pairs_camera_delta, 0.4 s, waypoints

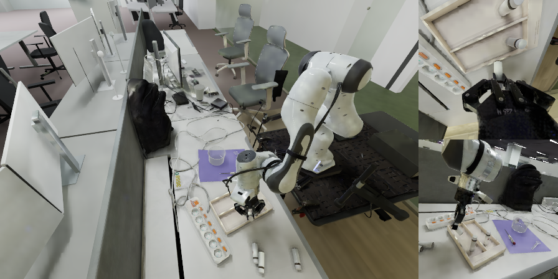R 186 351 839, 15 85 51, 99 -15 -4, 22. Camera 931, -1 -73 -68

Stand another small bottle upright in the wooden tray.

position x=-64 y=-76 z=+48 rotation rx=-30.1 ry=-4.7 rz=-2.9 grip=-22
